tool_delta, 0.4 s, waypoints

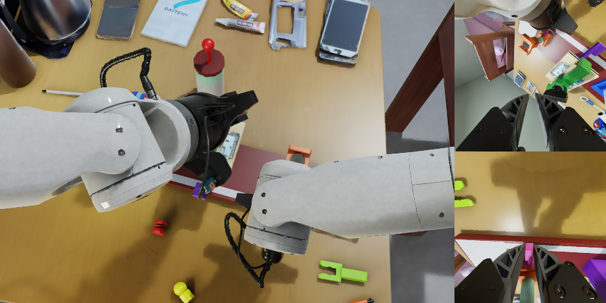R 97 802 252, 11 95 28, -96 3 27, 12. L 10 600 328, 45 71 55, -79 60 -13, 22. Camera 834, 0 91 41, 100 0 0

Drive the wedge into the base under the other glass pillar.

R497500495500499500510 L470485485500500500501
